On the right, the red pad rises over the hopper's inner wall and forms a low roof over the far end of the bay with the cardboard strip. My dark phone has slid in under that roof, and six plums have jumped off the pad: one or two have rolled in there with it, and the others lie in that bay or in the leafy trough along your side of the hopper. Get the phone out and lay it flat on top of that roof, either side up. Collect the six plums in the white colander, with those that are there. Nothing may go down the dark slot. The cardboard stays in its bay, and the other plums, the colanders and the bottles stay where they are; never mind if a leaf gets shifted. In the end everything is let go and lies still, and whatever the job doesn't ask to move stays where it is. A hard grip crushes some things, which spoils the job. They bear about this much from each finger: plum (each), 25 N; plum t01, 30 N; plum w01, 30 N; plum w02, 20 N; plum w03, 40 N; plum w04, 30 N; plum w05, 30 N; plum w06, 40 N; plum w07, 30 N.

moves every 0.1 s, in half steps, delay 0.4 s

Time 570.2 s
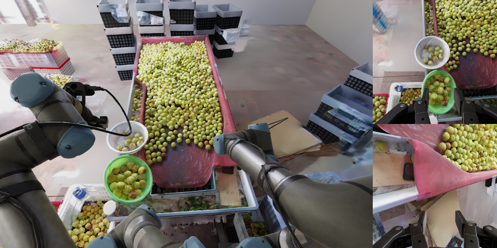C547 R585706384506579561496439579052 L421630364500588547600499501044

R431604473456494540500
R443598477469496530500
R457588483477496522500
R476564490490498510500
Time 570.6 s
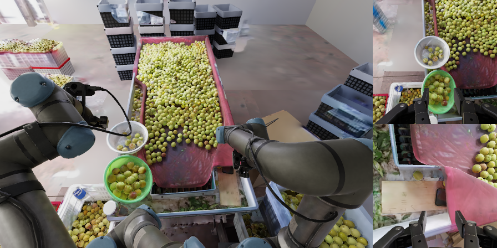C547 R572725378481593530502469595052 L421630364500588547600499501044

R487546494493498505500
R496522499
R498510500
hold
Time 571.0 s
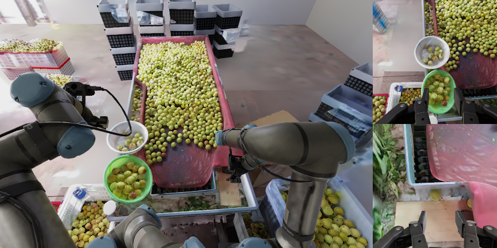C547 R563742374464592512503489599052 L421630364500588547600499501044

hold
R492518501502498502500
R486536502503496504500
R476562504503494504500
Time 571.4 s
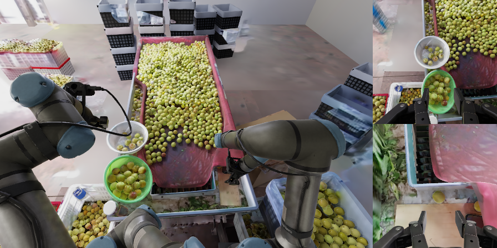C547 R562746374462592509502491600052 L421630364500588547600499501044

R470574505503492504500
R472564505503494504500
R480546501
R492522499
R496510499
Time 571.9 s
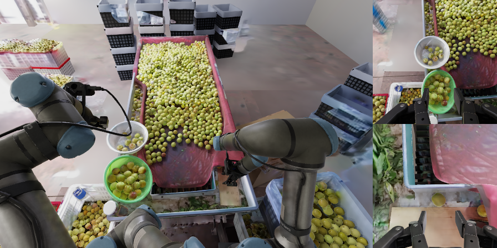C547 R559753375461591510500489599052 L421630364500588547600499501044

hold
hold
R494516499498502502500
R488530500497504505500
